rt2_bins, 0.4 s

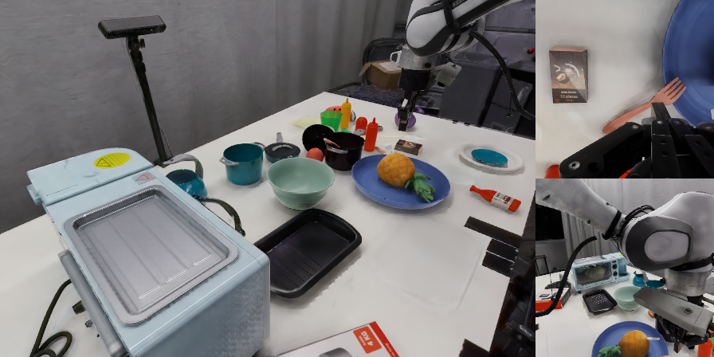R 595 -327 119, -3 2 -100, -13 99 3, 0. Camera 312 577 498, 57 -62 -54, -74 -67 -1

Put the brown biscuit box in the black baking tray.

0 130 89 107 127 125 125 101
